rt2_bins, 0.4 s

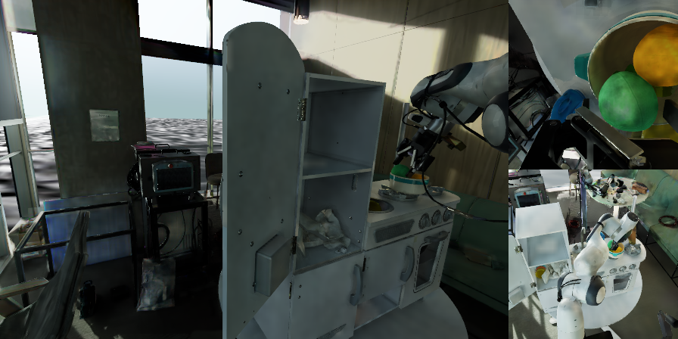R 606 -398 551, 41 14 -90, -87 37 -34, 82. Camera 60 506 743, 86 -45 -22, -46 -89 3

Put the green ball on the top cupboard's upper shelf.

0 128 128 127 127 128 128 172
